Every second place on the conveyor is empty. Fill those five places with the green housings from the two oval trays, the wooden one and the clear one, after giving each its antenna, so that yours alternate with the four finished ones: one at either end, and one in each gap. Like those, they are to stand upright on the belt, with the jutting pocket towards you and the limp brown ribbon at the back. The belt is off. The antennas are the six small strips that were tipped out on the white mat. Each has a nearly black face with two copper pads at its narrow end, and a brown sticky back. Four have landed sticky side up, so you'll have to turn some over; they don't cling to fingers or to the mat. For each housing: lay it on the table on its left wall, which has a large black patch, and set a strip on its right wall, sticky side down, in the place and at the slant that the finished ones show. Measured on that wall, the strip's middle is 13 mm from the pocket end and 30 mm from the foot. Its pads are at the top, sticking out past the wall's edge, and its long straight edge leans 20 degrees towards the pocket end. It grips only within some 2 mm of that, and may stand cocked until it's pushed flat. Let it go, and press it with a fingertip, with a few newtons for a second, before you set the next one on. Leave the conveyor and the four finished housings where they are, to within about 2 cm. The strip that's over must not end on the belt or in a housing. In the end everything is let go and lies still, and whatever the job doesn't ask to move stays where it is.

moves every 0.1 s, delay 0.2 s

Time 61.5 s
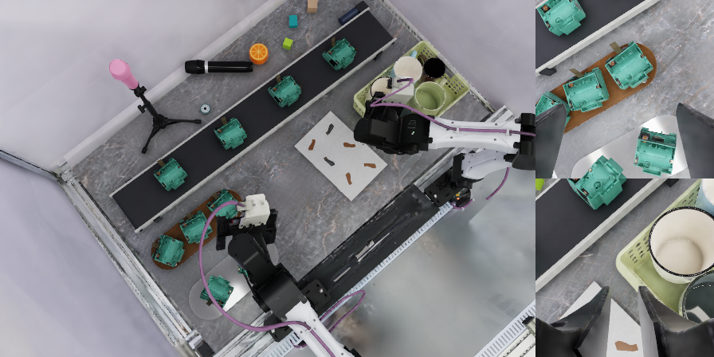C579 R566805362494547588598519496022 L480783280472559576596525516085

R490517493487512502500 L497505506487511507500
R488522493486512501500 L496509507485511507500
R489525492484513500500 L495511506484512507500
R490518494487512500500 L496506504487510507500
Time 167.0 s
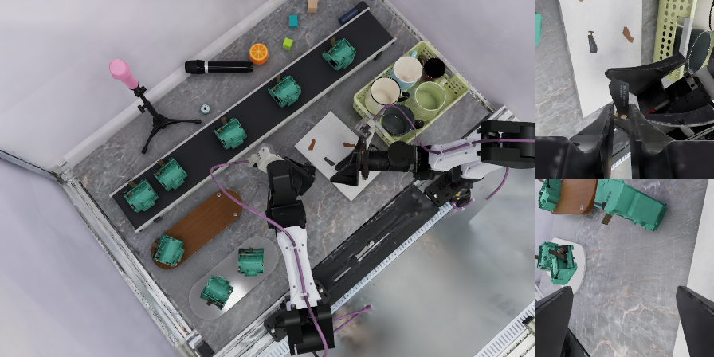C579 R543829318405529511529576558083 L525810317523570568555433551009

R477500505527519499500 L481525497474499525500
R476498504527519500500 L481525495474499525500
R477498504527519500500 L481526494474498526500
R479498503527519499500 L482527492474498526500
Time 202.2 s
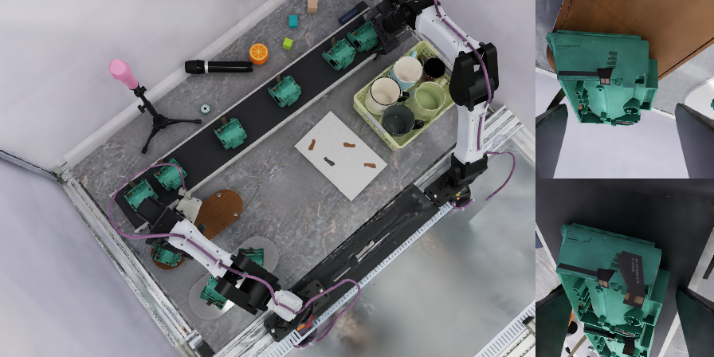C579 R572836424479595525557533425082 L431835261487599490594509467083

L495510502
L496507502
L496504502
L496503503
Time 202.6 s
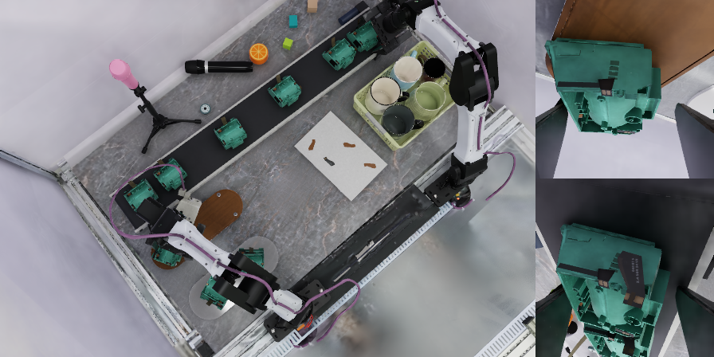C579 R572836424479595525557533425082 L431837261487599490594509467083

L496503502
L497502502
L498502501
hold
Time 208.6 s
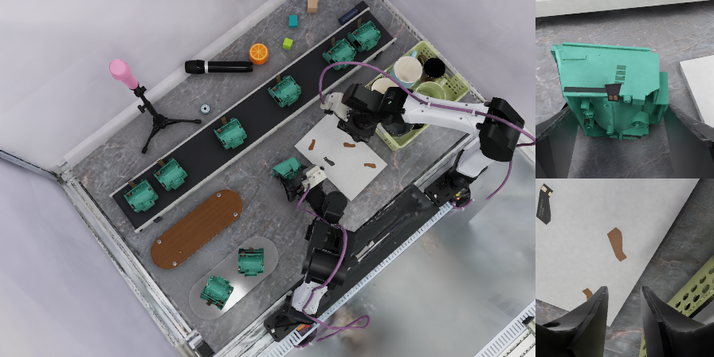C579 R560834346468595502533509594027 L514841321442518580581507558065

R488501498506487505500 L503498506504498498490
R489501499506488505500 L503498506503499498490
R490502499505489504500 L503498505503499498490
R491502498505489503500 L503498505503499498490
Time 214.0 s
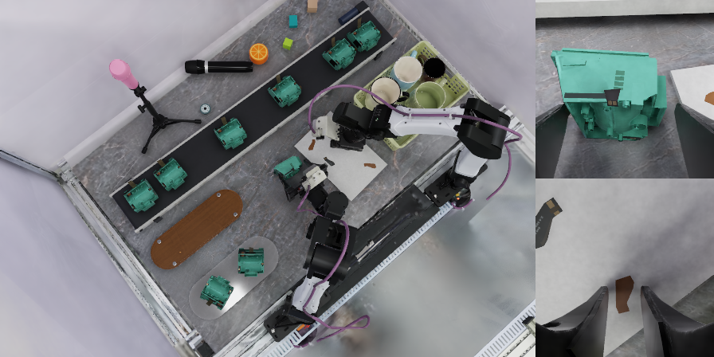C579 R555848343464593501504500600027 L515840323441515580580501559082

R501501500
R501502501
R501504501
R501505501
R502507500
R503507500499500498500
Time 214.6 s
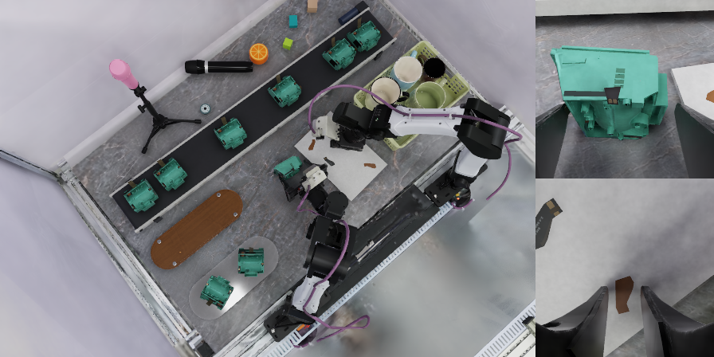C579 R555848343463593501504500600027 L515841323441515579580501559082

R504508499
R506509499499500496500
R505509499499500496500
R505509499499500496500
R505509499499500496495
R505509499499500496495
R505509499499500496495
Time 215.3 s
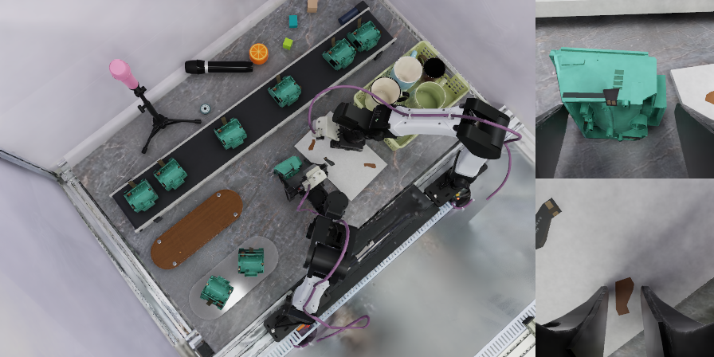C579 R555848343464593501504500600026 L515840323441515579580501559082

R505508498498500497495
R505508498498500497495
R505509497498500497495
R506508497498500497495
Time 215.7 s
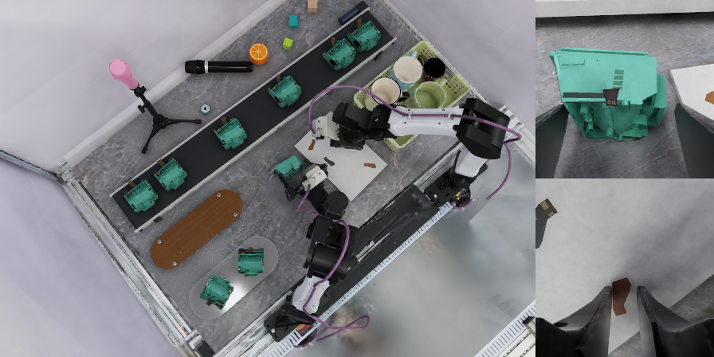C579 R555848344464593503504499600020 L515840323441515579580501559082

R506508498498500497495
R506508497498500497495
R506508497498500496495
R506509497498500496500
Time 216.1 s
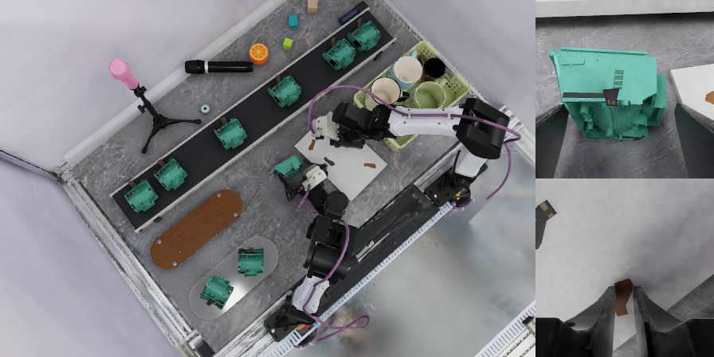C579 R555848344464593503504499600015 L515840323441515579580501559082

R506508497498500496500
R506508497498500497509
R506508497498500497500
R506507497498500497500
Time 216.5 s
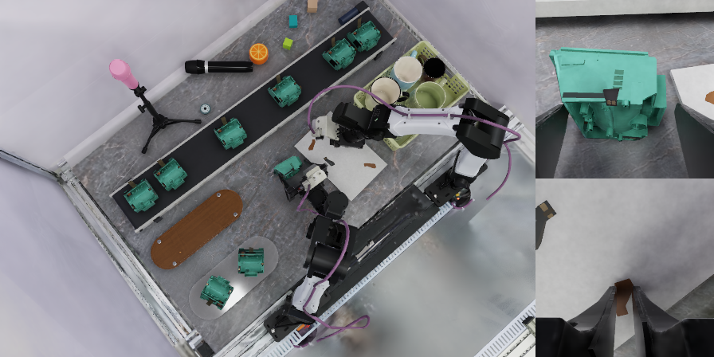C579 R555848344464593503504498600013 L515840323441515580580501559082

R505506497
R504504498498500498500
R503503498498500499500
R503502498499500500500
R502500498
R502498498
R502496498
R502491498
R502487498
R502483498
R502479499
R501479499
R498480500
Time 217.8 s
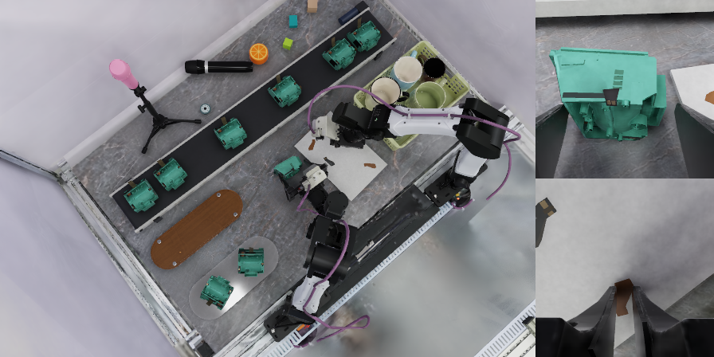C579 R555848343465594502504499600013 L515840323441515580580501559082

R494480501500500504500
R492480502500500505500
R492480502501500506500
R491479502501500506500
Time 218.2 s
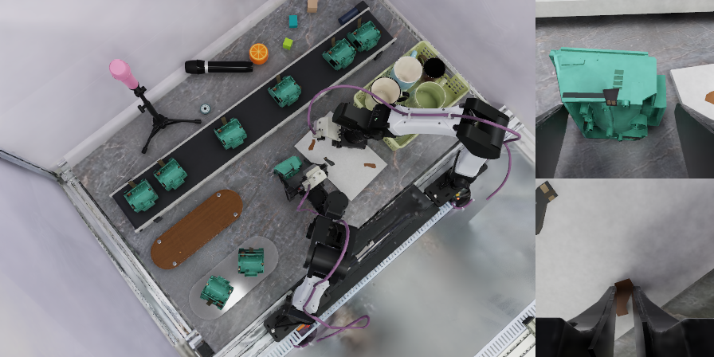C579 R557848343468595501504500600013 L515840323441515580580501559082

R491481502501500506500
R492483502500500505500
R495490501500500503500
hold
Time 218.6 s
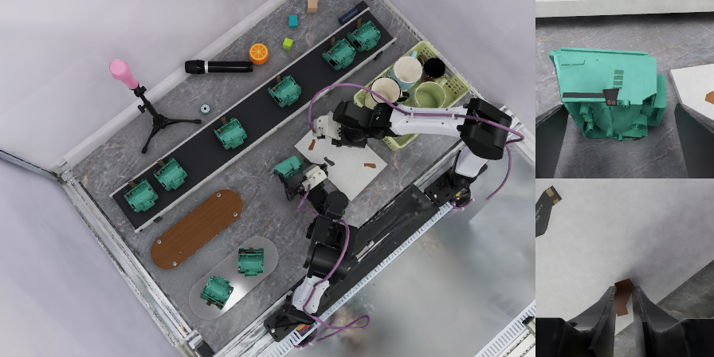C579 R556845343465594502504499600013 L515840323441515580580501559082

R503503499
R503504499
R502504500
R502503500
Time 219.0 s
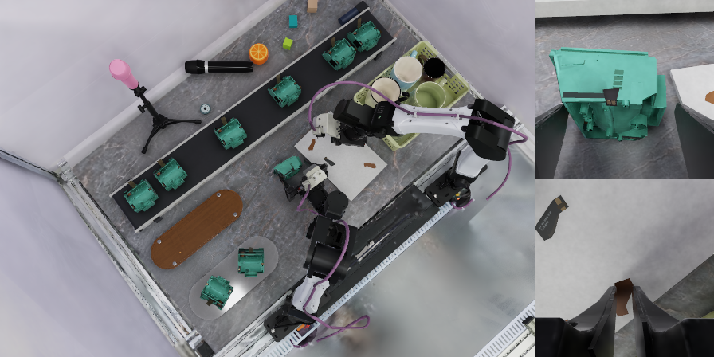C579 R554842343463593502503499600013 L515840323441515580580501559082

R502503500
R502503500
R502503500
R502503500
R502503500
R502495499497502501500 L506498492
R502487499495503502500 L512495483
R501481498489505505500 L518493472500500498500
R500475497484508508500 L521489463500500497500
R497470495481510512500 L515485467503501489500
R494468493479510514500 L508484474504503482500
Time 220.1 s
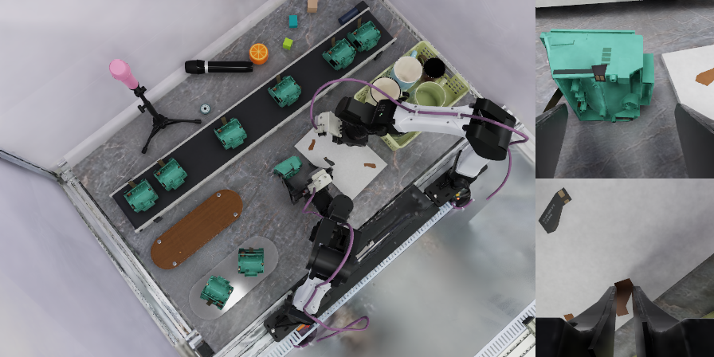C579 R556842343463593497505505600013 L520841319444516581583503556082

R493468489477510514500 L502489479503505477500
R494471486476510514500 L503493482501508475500
R495473484475510513500 L505495484500510473500
R496474482475509513500 L507497485499512473500
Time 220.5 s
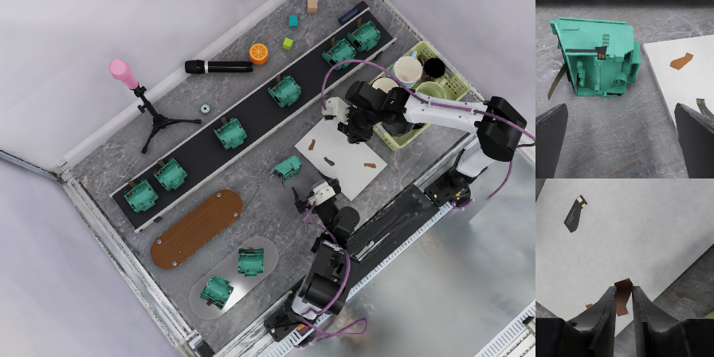C579 R556835343452587486515524596013 L525834313451519585585488551082

R496475481474509513500 L508498486498513473460
R495475482475509514500 L509499486498514473460
R494474483475510515500 L511499487498515473466
R493473483475510516500 L512499487498516473493
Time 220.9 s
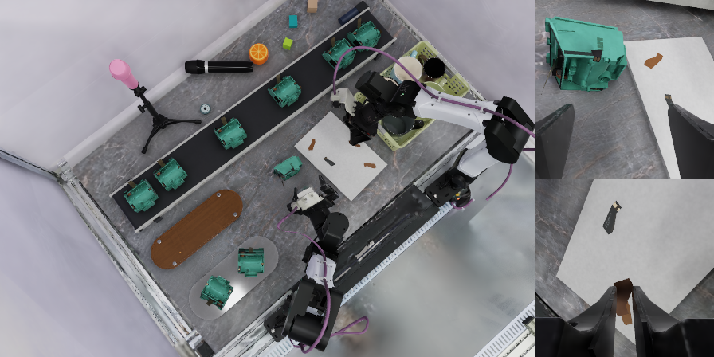C579 R556829340442577474522546586013 L525828311465525590584464542058

R492472484476510516500 L513497488498516472500
R490471484476510516500 L514496488498517472500
R489471485476509517500 L516495489498517472500
R489471485476509517500 L517494489498518471500
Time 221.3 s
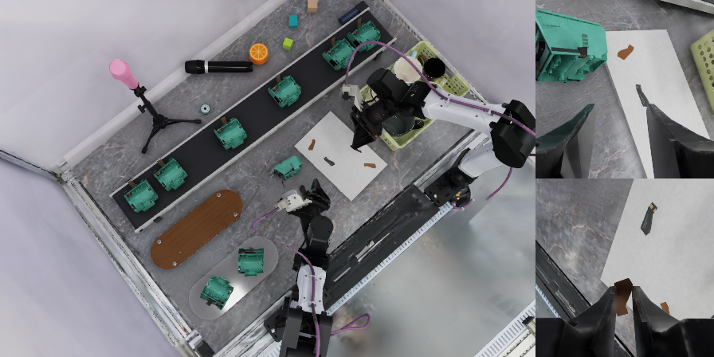C579 R556825336431564466526566570013 L526824309483529594577444531038

R489471485476509517500 L518493490499518471500
R488470486477510517500 L519488491500518471500
R487469486477510518500 L520483493502518471500
R485469487478510518500 L520480495503518470500
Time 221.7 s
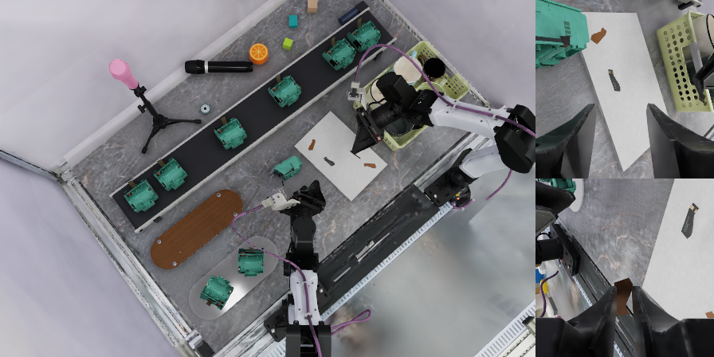C579 R555821331421548462526583550013 L526822308501531595564427523038

R484469488478510519500 L519477497504517470500
R482468487479509519500 L519473500505517470500
R481469486479509519500 L520468503507517471500
R480472487479510519500 L519464505509516471500
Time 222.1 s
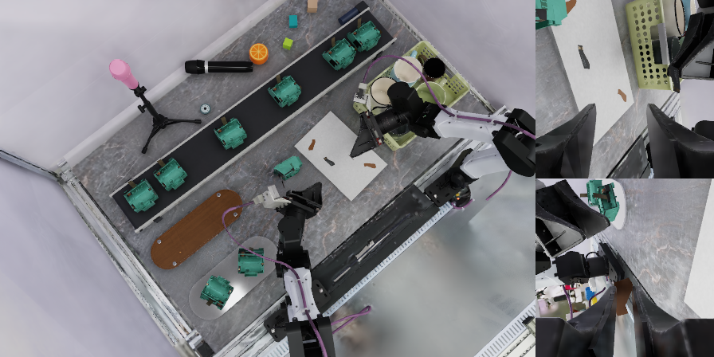C579 R553818328412531464522594527013 L529820307521529593545412517038

R477477489482510516500 L518465507510515473500
R475478490487510514500 L516468506510513476500
R475476493492509514500 L514469505510512480500
R482478498496508512500 L509470503510508486500
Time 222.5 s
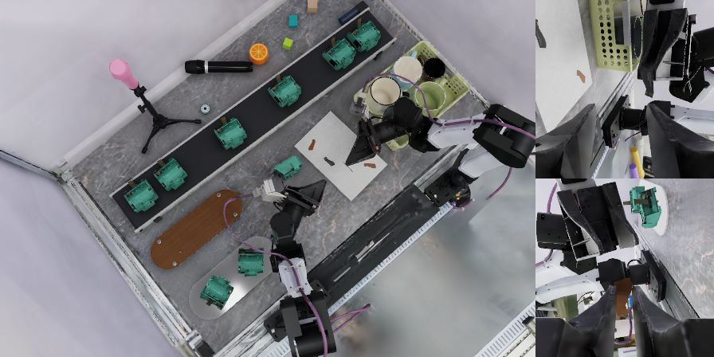C579 R549815322407515465514599505013 L534817309539520590521403513038

R489485503498507509500 L509472504510506490500
R494489505499506506500 L508476505508504493500
R496492503500504505500 L509482506507504494500
R497496502500503503500 L510486506505504494500
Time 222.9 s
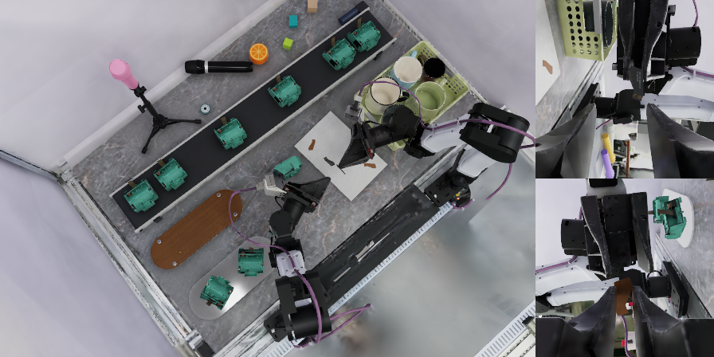C579 R545811320405506469507600499013 L536813310547511588508401508038

R497497501500503503500 L511488505505504494500
R498499501 L511488505504503494500
L509486504505503495500
L507486503505502497500
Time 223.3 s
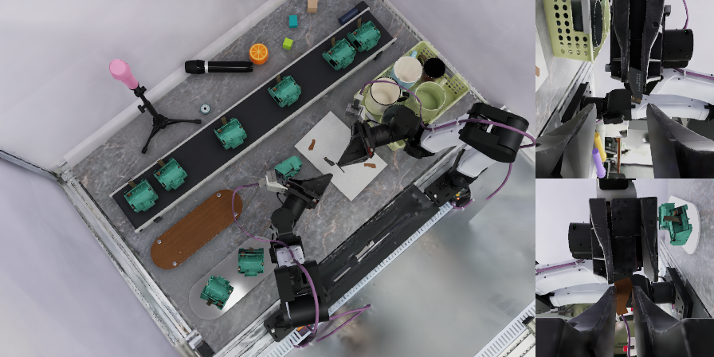C579 R544810320404504471504600499013 L538812312549507587503400506038

L504487502505501498500
L502489501504501498500
L502491500503501498500
L502492500503501499500
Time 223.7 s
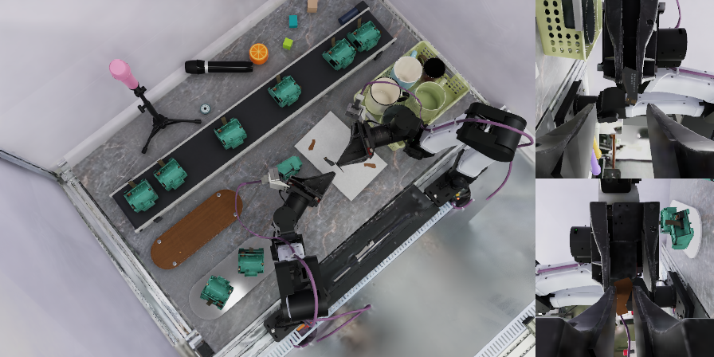C579 R544810321404502473503600499013 L540811313551504586501400505038

L502492500
L502493500
L501494500
L501496499
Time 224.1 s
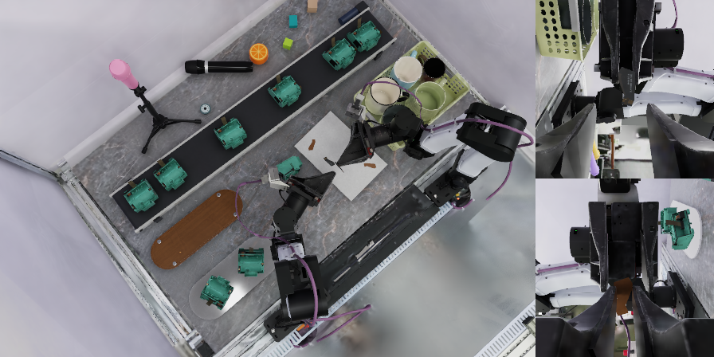C579 R544810321404502473502600499013 L540810313551503586500400503038

L501498499
hold
hold
hold
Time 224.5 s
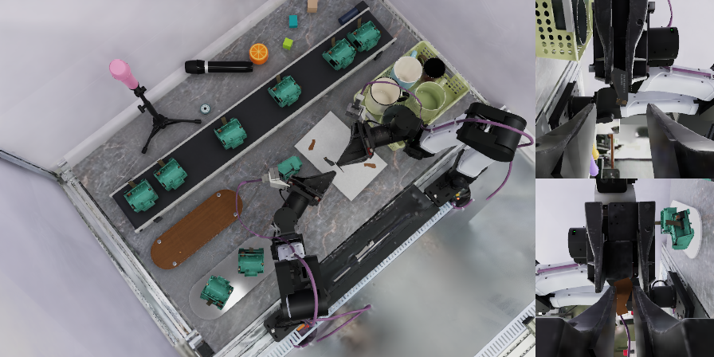C579 R544810321404502473502600499013 L540809313551502586500400502038

L504500501
L507499503
L507499503
L505499505500500500500
L503501507
L503501509
L502503508
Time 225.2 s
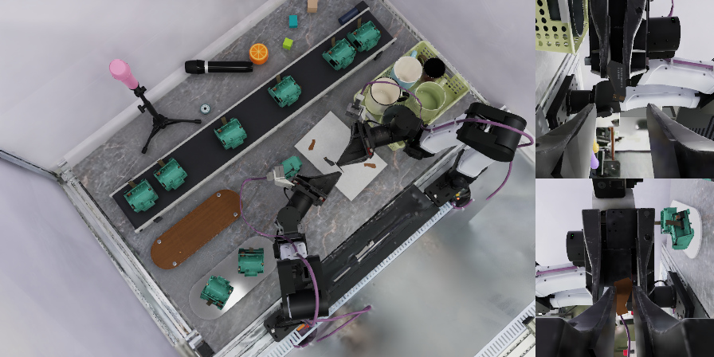C579 R544810321404502473503600499013 L544808313554501584500400501038

L501505509498497500500
L500507510497497500500
L500507509497497500500
L498507508497497500484
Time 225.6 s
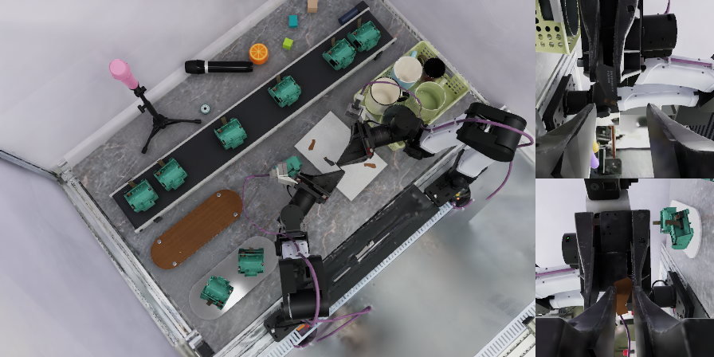C579 R544810321404503473503600499013 L546807314555500583500400499038

L497508506496496500484
L496509505496496500488
L496506505498496500500
L496505505498496500500
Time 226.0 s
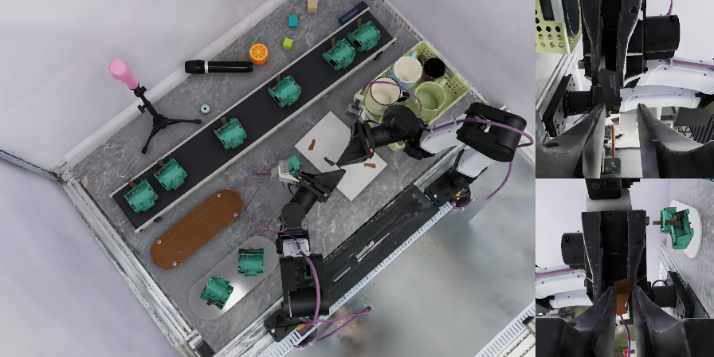C579 R544810321404503473503600499013 L547808315555500583500400500023

L496505504498497500500
L496504503498497500500
L498504502
L499504501
